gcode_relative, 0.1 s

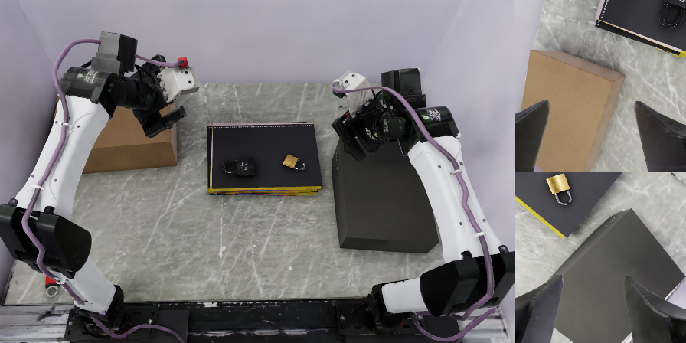R 329 -239 272, 58 31 -75, 65 -73 21, 61. L 399 183 295, 52 -47 -72, -85 -36 -38, 83. Camera -186 5 971, 52 -3 -85, -2 -100 2

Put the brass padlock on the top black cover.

M2
